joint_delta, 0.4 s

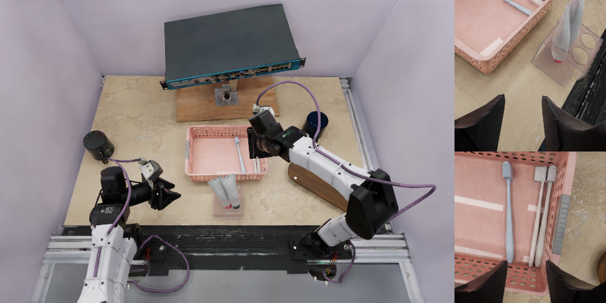R joints 38 86 67 -37 13 25, 300 -101 139, 55 15 -82, 17 -98 -6, 40. L joints 5 26 19 -31 59 19, 160 177 133, 47 -82 -34, -79 -56 25, 42. Camera -160 17 970, 48 -1 -88, 0 -100 1

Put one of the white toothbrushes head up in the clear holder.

R482612648375506542499 L500500500500500500499
